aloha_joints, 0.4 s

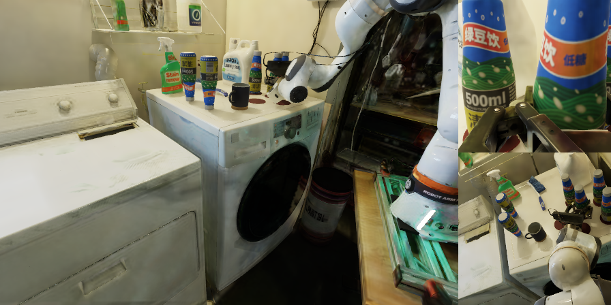R joints -27 21 -3 -116 -141 126 -25, 609 -467 96, 49 -87 0, -87 -49 1, 66. Camera 330 718 308, 35 -80 -49, -91 -42 4
[-0.468, 0.364, -0.050, -2.031, -2.460, 2.206, -0.429, 0.76]

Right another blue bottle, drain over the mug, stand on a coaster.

[-0.458, 0.320, -0.041, -2.090, -2.446, 2.187, -0.433, 1.00]
